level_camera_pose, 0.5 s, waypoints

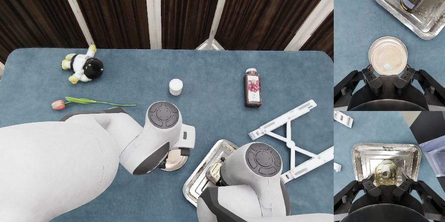R 190 778 83, 0 100 0, -61 0 -79, 85. L -4 797 183, 0 100 0, -10 0 -100, 85. Camera 843, 1 93 38, 100 -1 0
R547695271500600500439500421085 L499699296500600500490500400085

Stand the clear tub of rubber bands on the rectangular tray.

R547694271500600500439500421085 L499700296500600500490500400085
